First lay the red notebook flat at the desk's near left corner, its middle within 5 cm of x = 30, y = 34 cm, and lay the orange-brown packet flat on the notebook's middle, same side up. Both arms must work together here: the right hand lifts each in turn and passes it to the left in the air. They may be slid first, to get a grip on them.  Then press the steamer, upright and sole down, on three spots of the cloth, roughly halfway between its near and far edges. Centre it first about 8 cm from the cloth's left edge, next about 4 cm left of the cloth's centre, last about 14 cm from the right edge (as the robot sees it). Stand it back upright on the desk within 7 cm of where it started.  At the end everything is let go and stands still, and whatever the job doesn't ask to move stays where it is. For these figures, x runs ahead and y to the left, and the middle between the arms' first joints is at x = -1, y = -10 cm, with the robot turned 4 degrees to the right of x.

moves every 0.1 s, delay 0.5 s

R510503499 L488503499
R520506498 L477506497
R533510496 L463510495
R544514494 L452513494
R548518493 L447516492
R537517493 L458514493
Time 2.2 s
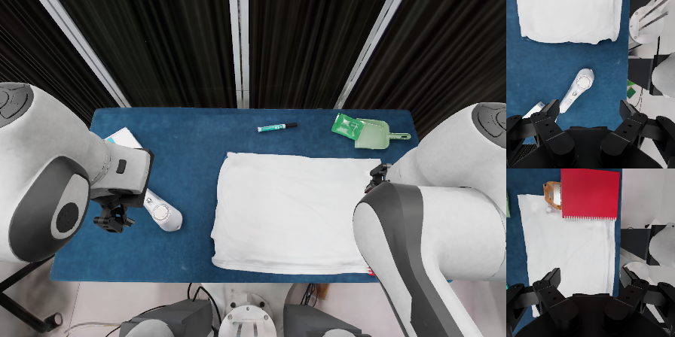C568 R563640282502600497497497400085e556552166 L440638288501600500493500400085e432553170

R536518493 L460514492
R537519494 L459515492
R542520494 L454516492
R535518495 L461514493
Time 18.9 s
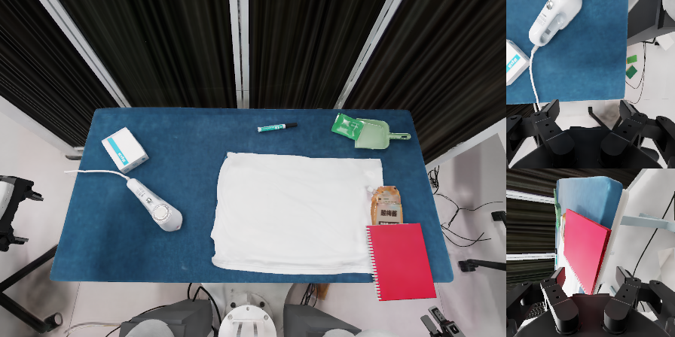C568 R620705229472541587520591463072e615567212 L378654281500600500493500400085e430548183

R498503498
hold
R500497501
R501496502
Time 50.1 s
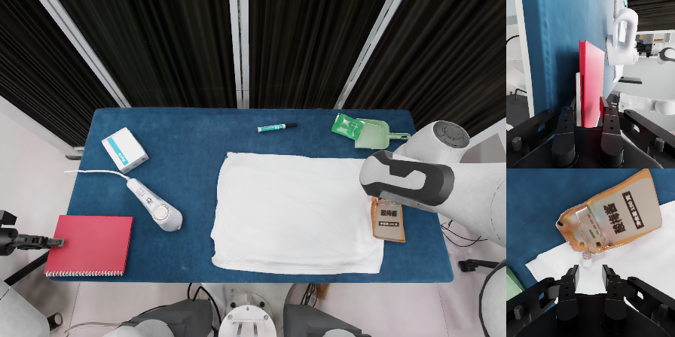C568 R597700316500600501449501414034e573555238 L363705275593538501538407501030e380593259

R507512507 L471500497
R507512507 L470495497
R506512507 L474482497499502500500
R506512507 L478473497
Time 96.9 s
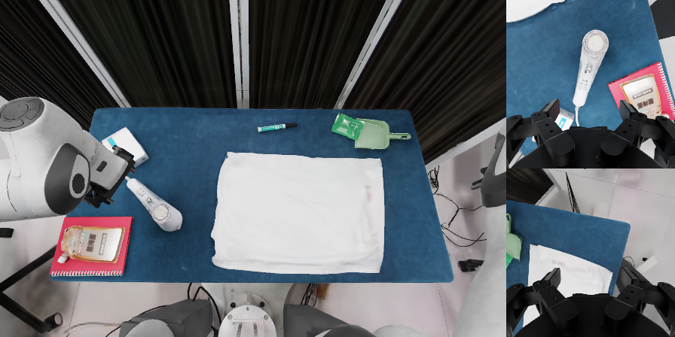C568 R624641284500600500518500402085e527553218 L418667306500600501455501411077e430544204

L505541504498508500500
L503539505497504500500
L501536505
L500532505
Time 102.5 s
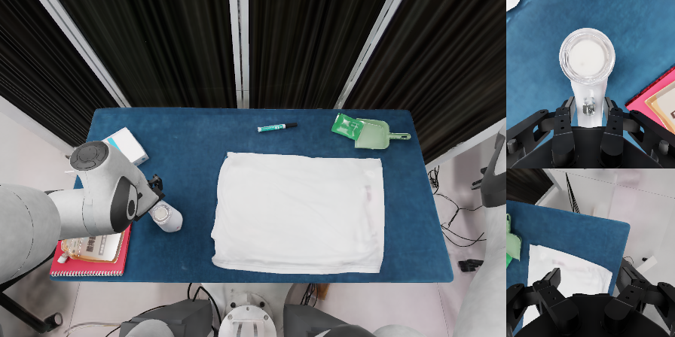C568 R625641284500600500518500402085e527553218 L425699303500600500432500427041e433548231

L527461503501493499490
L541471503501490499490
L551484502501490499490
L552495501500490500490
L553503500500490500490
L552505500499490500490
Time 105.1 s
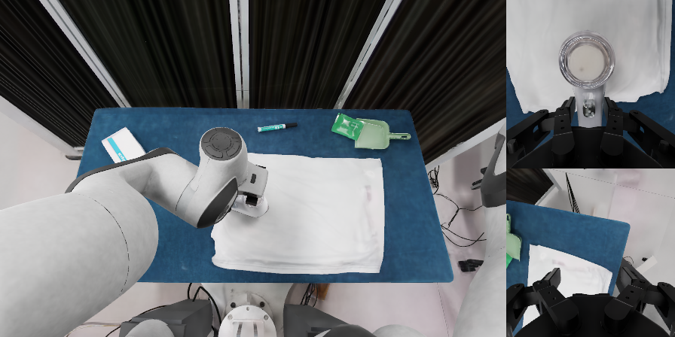C568 R625641284500600500518500402085e527553219 L488686305499600502475501403041e445547227

L512520506
L512520506
L511520506
L511521506
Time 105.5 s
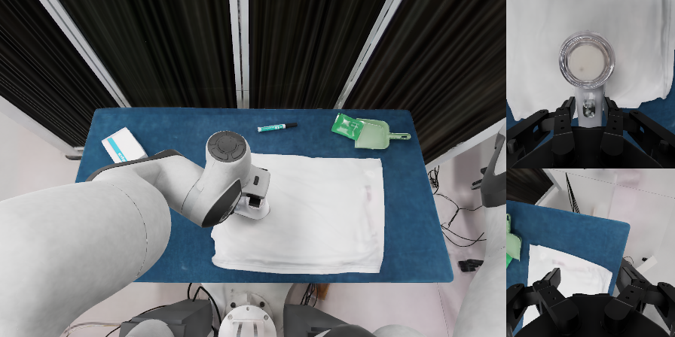C568 R625641284500600500518500402085e527553219 L489691304499600500476499403041e447549232

L511520504
L511520501
L511518501
L511516501
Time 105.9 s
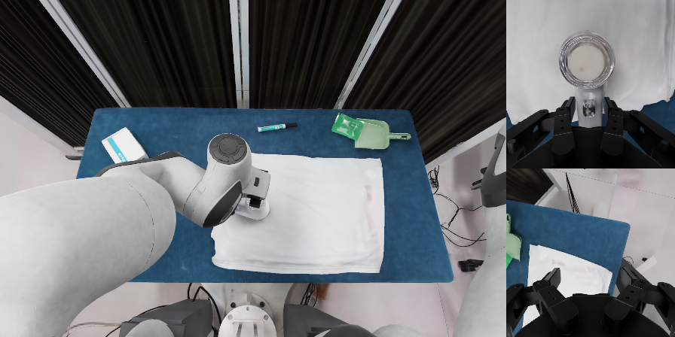C568 R625641284500600500518500402085e527553219 L489694304499600500476499403041e448550234

L510514501
L510512502
L510512502
L509512501
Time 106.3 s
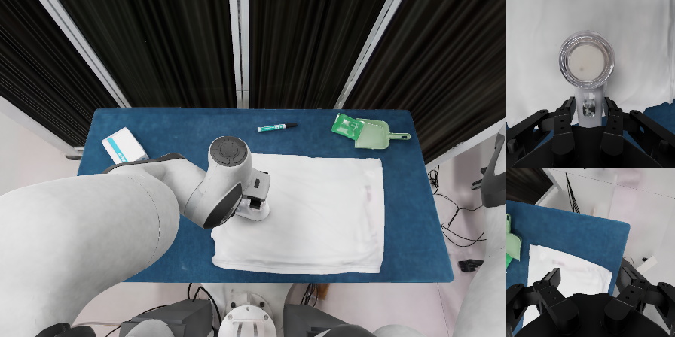C568 R625641284500600500518500402085e527553219 L489696304499600499476499403041e448551236

L507511501
L505510501
L504510501
L504510501
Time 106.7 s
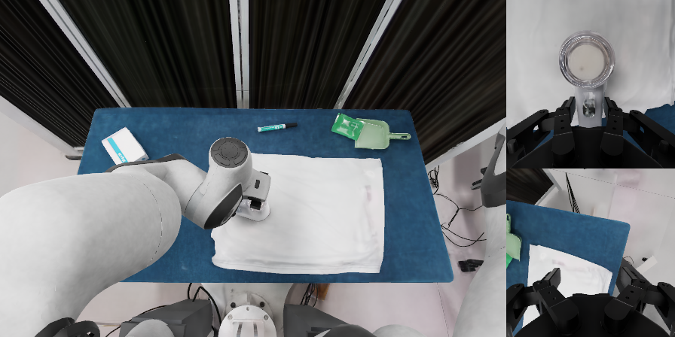C568 R625641284500600500518500402085e527553219 L490697304499600500476500403041e449551236

L504510501
L504510501
L504510501
L504510501
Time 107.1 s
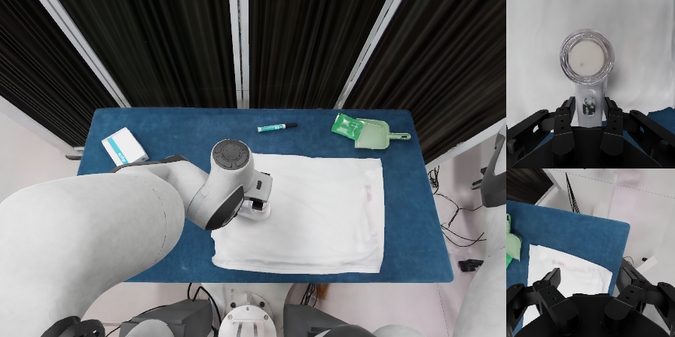C568 R625641284500600500518500402085e527553219 L491698304499600501476501403041e449551237

L504510501
L504510500
L504510500
L504510500
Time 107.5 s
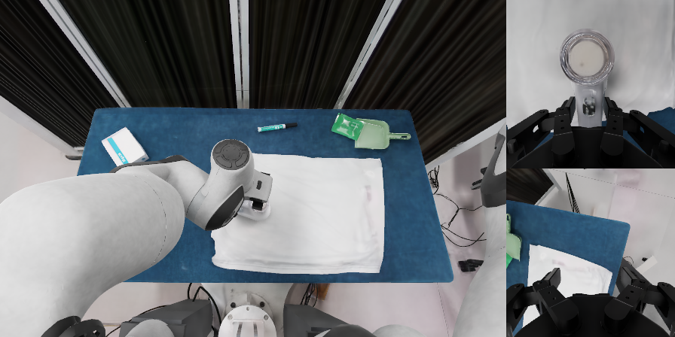C568 R625641284500600500518500402085e527553219 L491698304499600501476501403041e449551237

L504510500
L504510500
L504510500
L504510500
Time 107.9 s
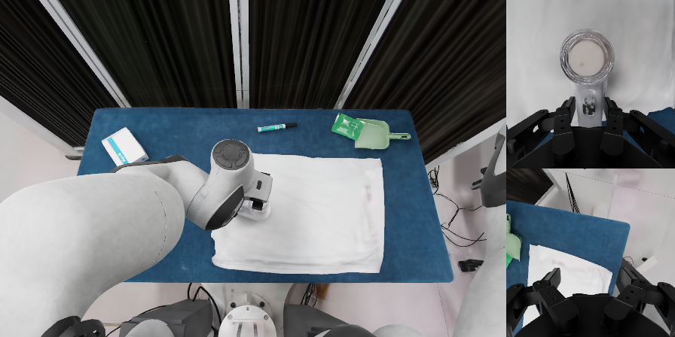C568 R625641284500600500518500402085e527553219 L491698304499600501476501403041e449551237

L504497500
L504484500
L512471500
L520459499
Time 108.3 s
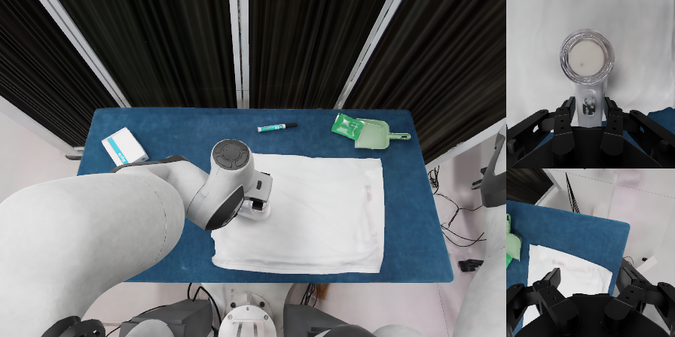C568 R625641284500600500518500402085e527553219 L491698304499600501476501403041e449551237

L532461497
L542466495
L542475493
L544483492
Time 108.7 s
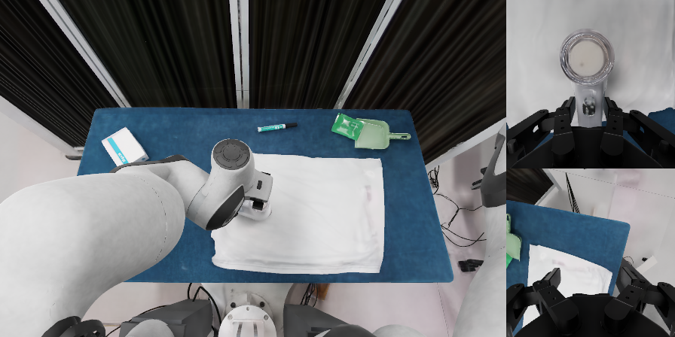C568 R625641284500600500518500402085e527553219 L491697305500600501476501403041e449551236

L544489494
L540493497
L542495500
L544496501
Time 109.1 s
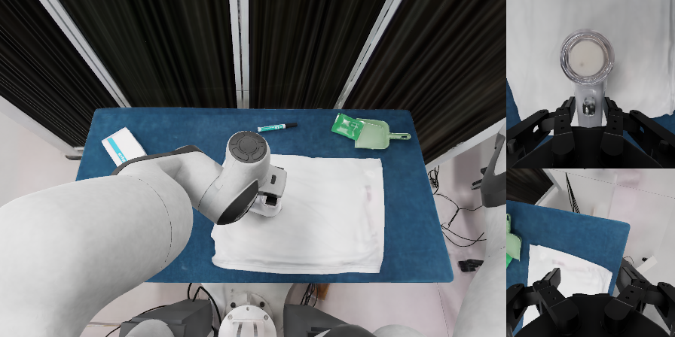C568 R625641284500600500518500402085e527553219 L501691306500600502476502403040e450551234

L537495502
L534496502
L531496502
L522501502
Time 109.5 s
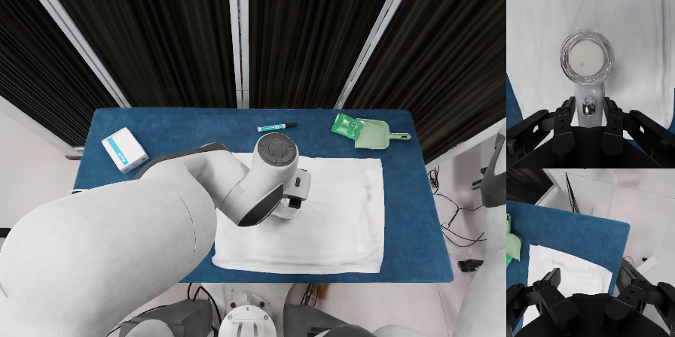C568 R625641284500600500518500402085e527553219 L514688303501600502477502403040e454552235

L515504502
L507508501
L502510502
L500507502
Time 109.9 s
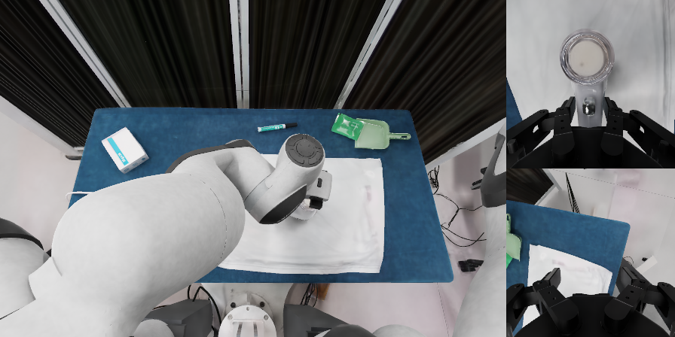C568 R625641284500600500518500402085e527553219 L526690303501600501477502403041e459555239

L500504503
L500501504
L500499505
L500499505
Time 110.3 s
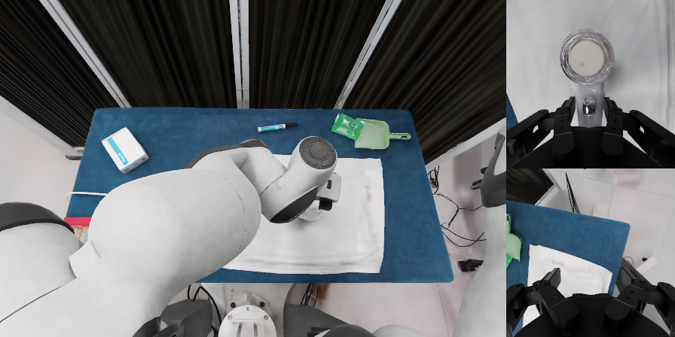C568 R625641284500600500518500402085e527553219 L531693303500600500477501403041e462557242

L500500505
L500503505
L499505504
L499507502
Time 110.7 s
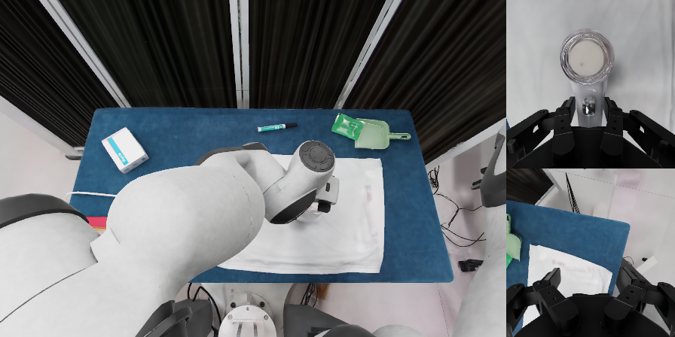C568 R625641284500600500518500402085e527553219 L531697302500600500477499403041e463559244

L499508499
L499509498
L499509498
L499509498
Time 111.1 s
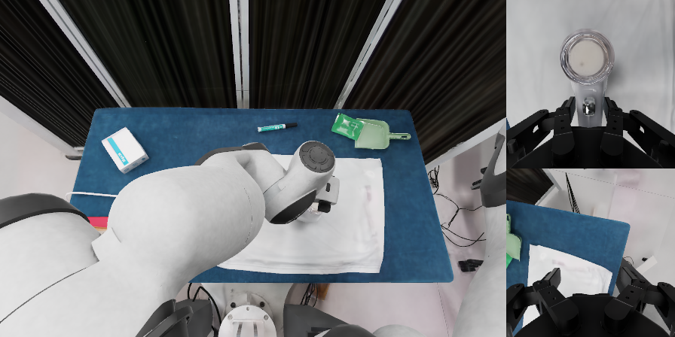C568 R625641284500600500518500402085e527553219 L531697302500600500477500403041e464559244

L499509498
L499509498
L499509498
L499509498
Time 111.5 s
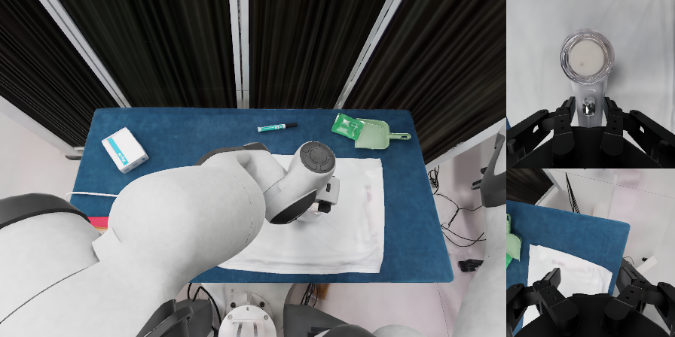C568 R625641284500600500518500402085e527553219 L531697303500600500476500403041e464559244

L499509498
L499509498
L499509498
L499509498
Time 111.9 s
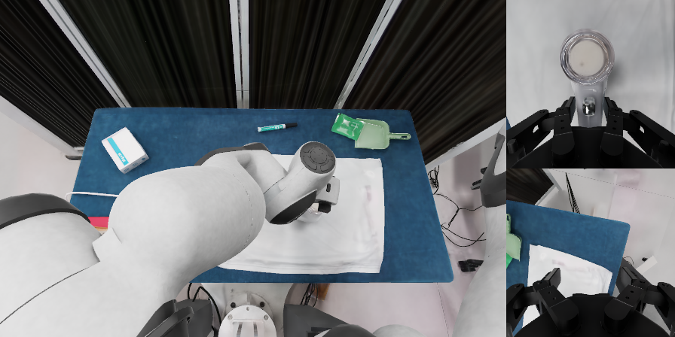C568 R625641284500600500518500402085e527553219 L531697303500600500476500403041e464559244

L499509498
L499509498
L499509498
L499509498
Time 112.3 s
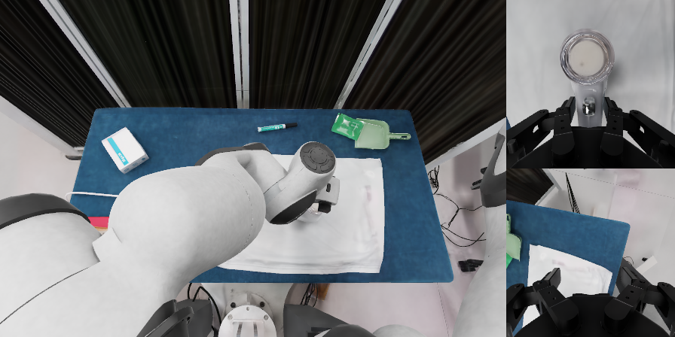C568 R625641284500600500518500402085e527553219 L531697303500600500476500403041e464559244

L499509498
L499509498
L499509498
L499509498
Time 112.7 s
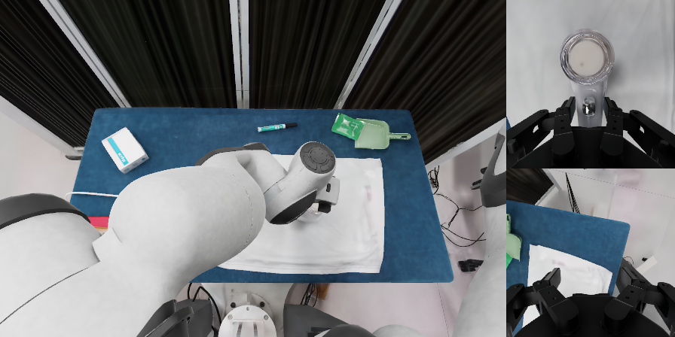C568 R625641284500600500518500402085e527553219 L531697303500600500476500403041e464559244

L499509498
L499509498
L499509498
L499509498
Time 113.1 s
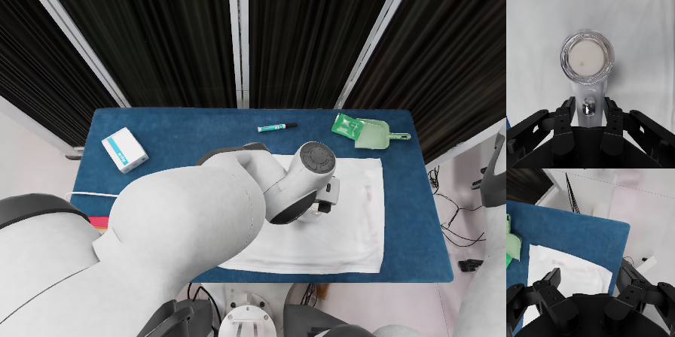C568 R625641284500600500518500402085e527553219 L531697303500600500476500403041e464559244

L499509498
L499496498
L499483498
L509471498
L519458498
L532460497
L541465496
L542474496
L544483496
L545490499
L543494502
L545494504
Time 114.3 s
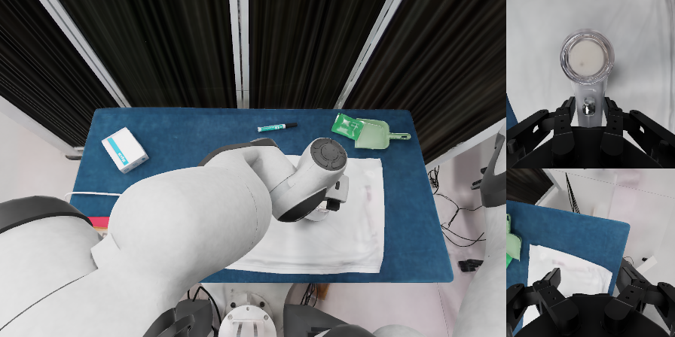C568 R625641284500600500518500402085e527553219 L537693303500600501476501403040e465559243

L547493505
L543491505
L543491505
L543491505
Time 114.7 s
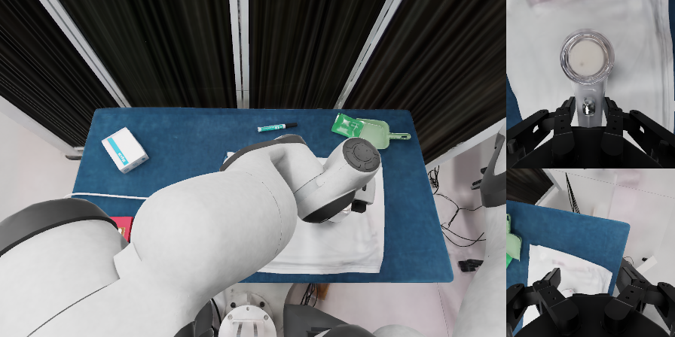C568 R625641284500600500518500402085e527553219 L550689301501600502477502403040e469561243

L534495505
L526499505
L514504505
L505507505
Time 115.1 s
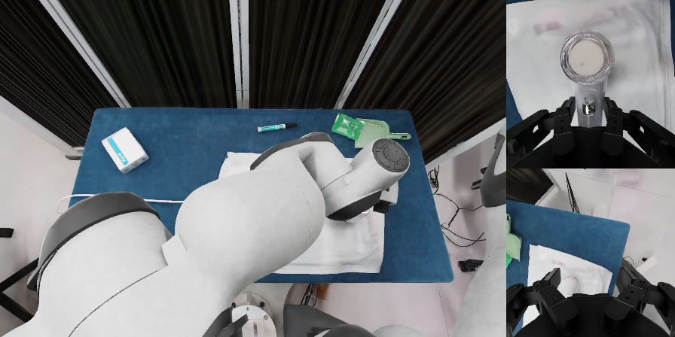C568 R625641284500600500518500402085e527553219 L564690301501600501477501403040e476568246

L500505505
L499501505
L500497505
L501495506
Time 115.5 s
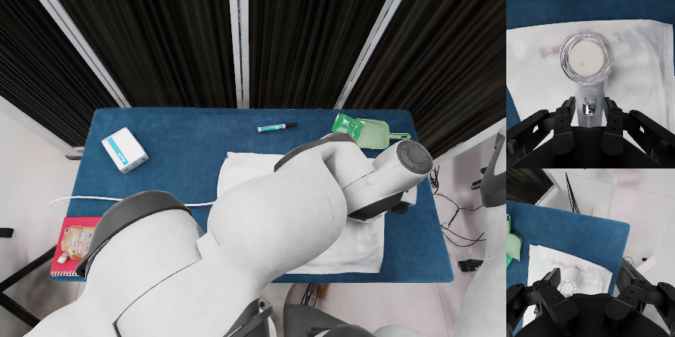C568 R625641284500600500518500402085e527553219 L574692301501600501477501403040e482574248

L500497505
L500500505
L500502505
L500505505
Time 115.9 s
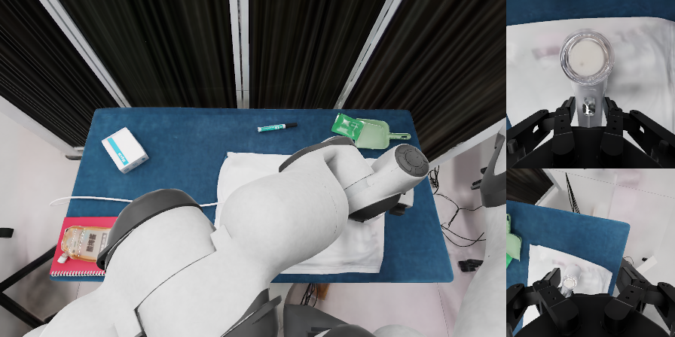C568 R625641284500600500518500402085e527553219 L575697301500600500477500403040e484577250

L500507503
L500509501
L500510500
L500510500
L500510500
L500510500
L500510500
L500510500
L500510500
L500510500
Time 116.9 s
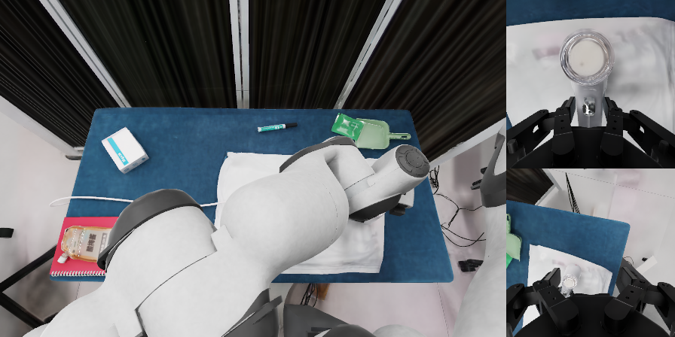C568 R625641284500600500518500402085e527553219 L575697301500600500477500403040e484577249

L500510500
L500510500
L500510500
L500510500
L500510500
L500510500
L500510500
L500510500
L500496500
L500483500
L490470500
L480457500
L464458500
L449462498
L437470496
L445477494
L445481493
L447483492
L444483491498501498490
L453482492498501498490
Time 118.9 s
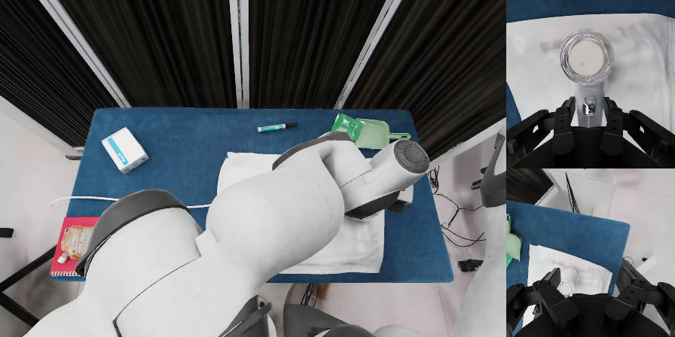C568 R625641284500600500518500402085e527553219 L570692302500600502478502403040e480573248

L451481492
L449480492
L444480492
L453481493
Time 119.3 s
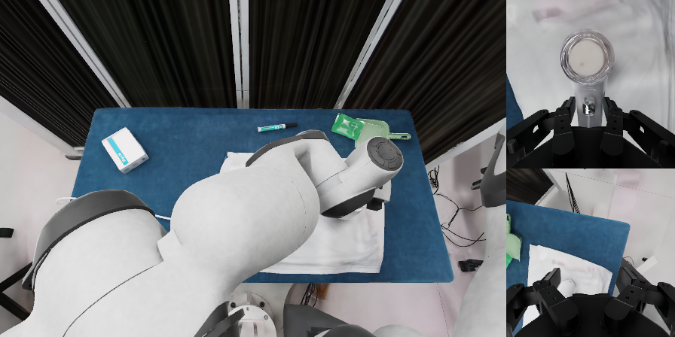C568 R625641284500600500518500402085e527553219 L556691303498600502478502402040e473566246

L450481493
L449482493
L445482492
L453483492
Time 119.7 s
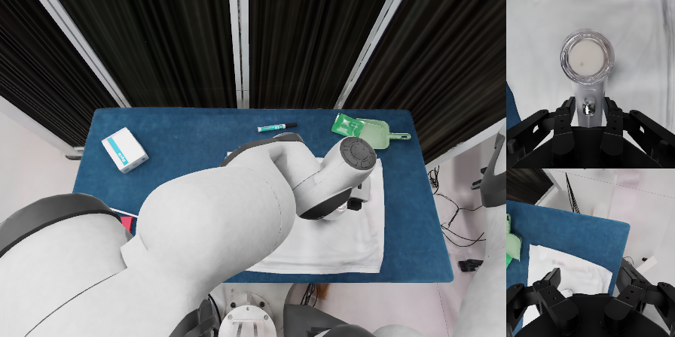C568 R625641284500600500518500402085e527553219 L545691303498600501478501402040e468561244

L451483492
L450483492
L446483493
L455483493
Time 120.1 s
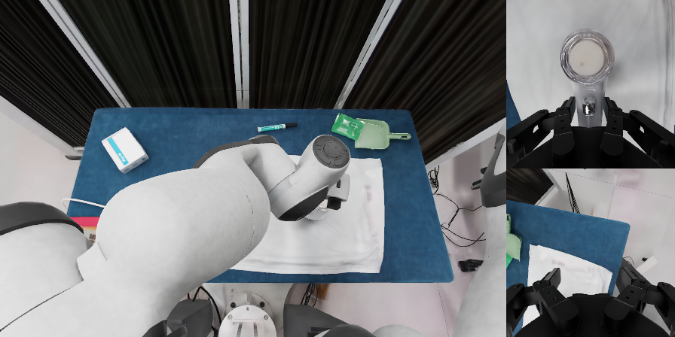C568 R625641284500600500518500402085e527553219 L533691303498600501478501402040e462557241

L452483493
L451483492
L447484492
L455484492
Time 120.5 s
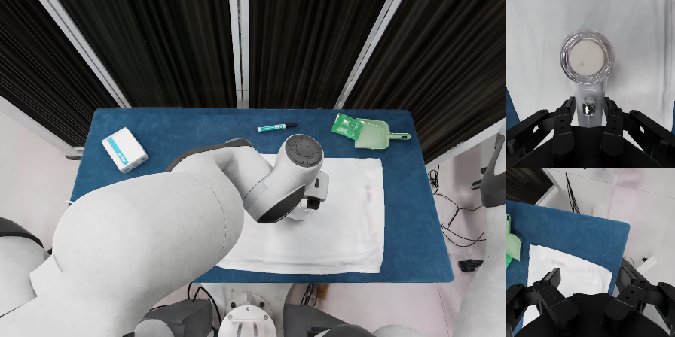C568 R625641284500600500518500402085e527553219 L521691303498600501478500402040e457554238

L453484492
L452484492
L448485492
L457485492
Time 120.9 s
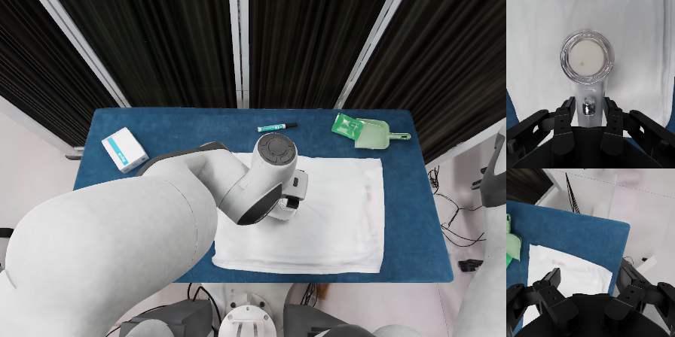C568 R625641284500600500518500402085e527553219 L509690303498600500478500403040e453552235

L455485492
L454485492
L449486492
L458486492
